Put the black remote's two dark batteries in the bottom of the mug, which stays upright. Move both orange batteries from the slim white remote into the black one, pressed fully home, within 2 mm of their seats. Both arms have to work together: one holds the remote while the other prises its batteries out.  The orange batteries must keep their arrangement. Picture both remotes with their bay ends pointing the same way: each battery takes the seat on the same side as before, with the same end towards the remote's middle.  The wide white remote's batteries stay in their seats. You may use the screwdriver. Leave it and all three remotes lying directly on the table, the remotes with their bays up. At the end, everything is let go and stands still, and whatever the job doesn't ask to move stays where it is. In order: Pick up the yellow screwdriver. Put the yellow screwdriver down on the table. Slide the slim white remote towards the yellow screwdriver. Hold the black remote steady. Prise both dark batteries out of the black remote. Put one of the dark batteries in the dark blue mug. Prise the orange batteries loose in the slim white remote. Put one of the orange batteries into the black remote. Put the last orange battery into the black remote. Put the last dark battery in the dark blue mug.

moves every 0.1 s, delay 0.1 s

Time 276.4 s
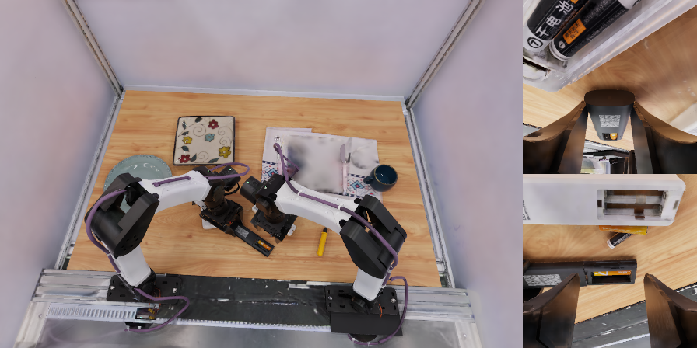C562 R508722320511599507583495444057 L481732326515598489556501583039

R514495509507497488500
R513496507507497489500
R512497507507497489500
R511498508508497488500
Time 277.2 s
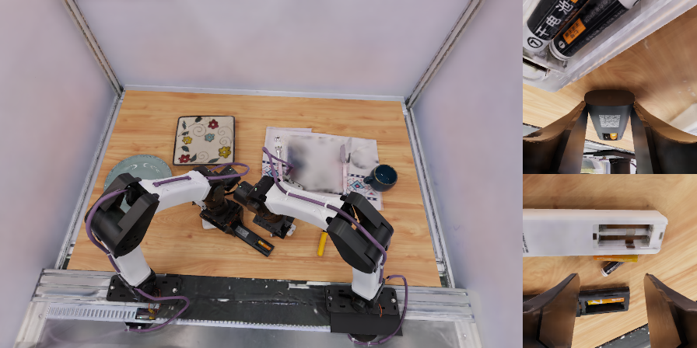C562 R512725324527595517583486446057 L481732326515598489556501583039

R506492503503499496500
R506492502503499496500
R506492502502499496500
R505493501502499497500
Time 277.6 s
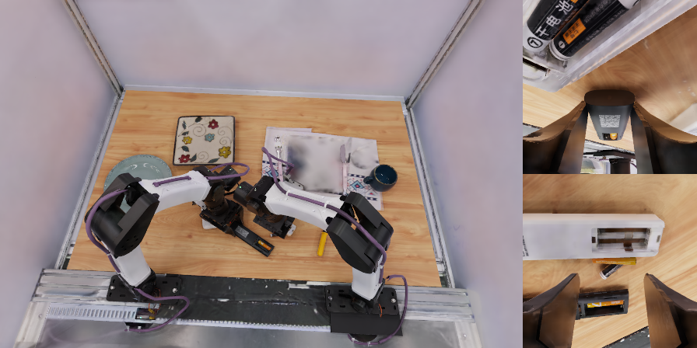C562 R513725324528594518583486445057 L481732326515598489556501583039

R503494501
R502497500
R500497500
R499498500
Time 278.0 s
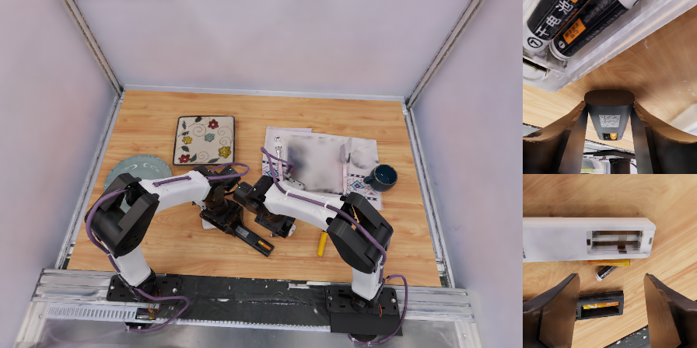C562 R514724324531593519582484446057 L481732326515598489556501583039

R498498500
R498498500
R498498500
R499498500
R499498501
R499498501
R499499500
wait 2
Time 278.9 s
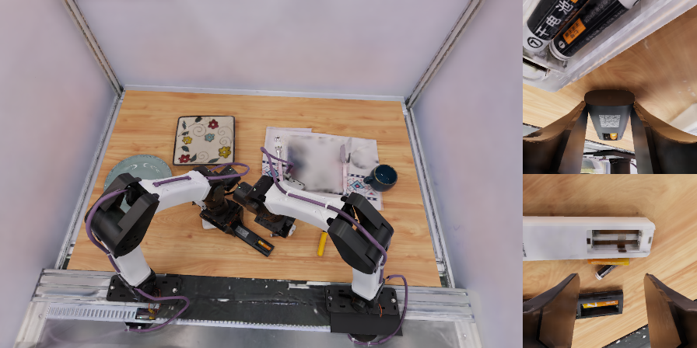C562 R514723324531593520583484446057 L481732326515598489556501583039

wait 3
R498506498504499499500
R498510497507499497500
R498512496509498496500
R502511497507499496500
